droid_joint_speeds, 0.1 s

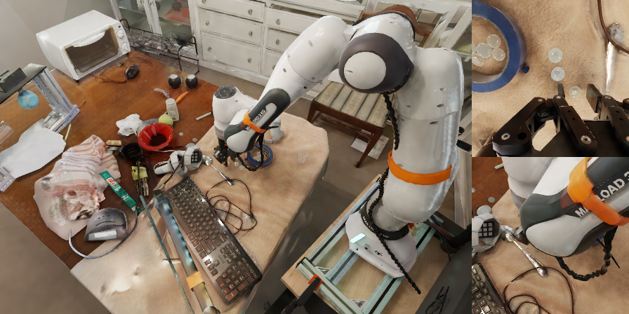R joints 6 26 11 -125 -10 150 25, 526 164 35, -2 0 -100, 1 100 0, 33. Camera 37 560 888, 45 -40 -80, -66 -75 0

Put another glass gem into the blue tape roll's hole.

[0.01, 0.05, -0.01, 0.02, -0.02, 0.03, 0.01, 0.61]
